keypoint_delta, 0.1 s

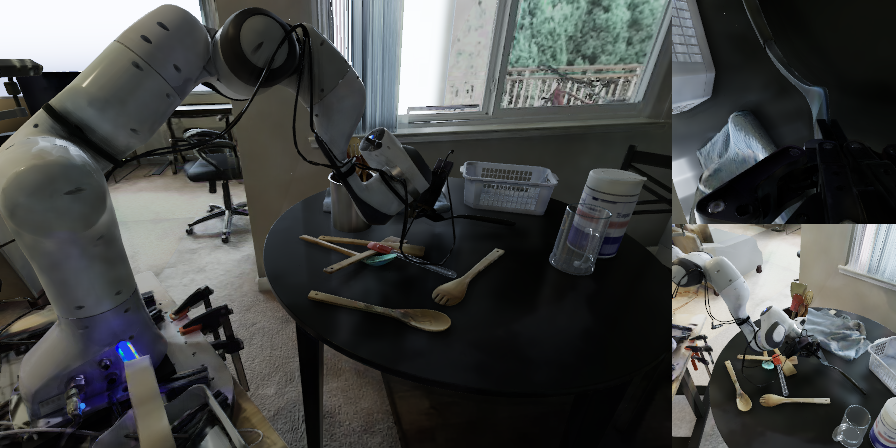R 269 421 907, 57 71 41, -47 69 -55, 3. Camera 491, -1 45 89, 100 2 0

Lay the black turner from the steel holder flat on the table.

R502505499497503499501497504
